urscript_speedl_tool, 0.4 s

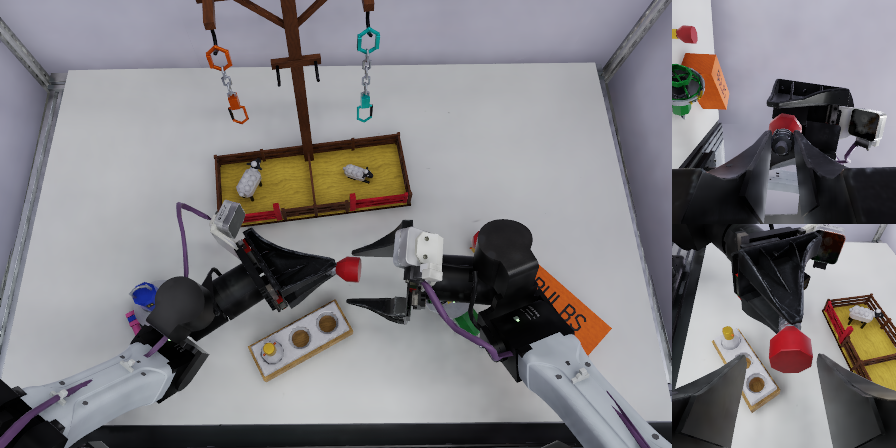R 18 681 195, -99 12 12, 11 -9 99, 63. L -30 680 212, 83 -2 55, -7 -99 7, 20. Camera 899, -2 93 37, 100 2 0

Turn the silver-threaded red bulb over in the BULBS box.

speedl(in_tool([0.000, -0.001, -0.002, 0.00, 0.00, 0.00]), a=5) # right
rq_move(67) # right
speedl(in_tool([0.000, 0.000, 0.000, 0.00, 0.00, 0.00]), a=5) # left
rq_move(255) # left
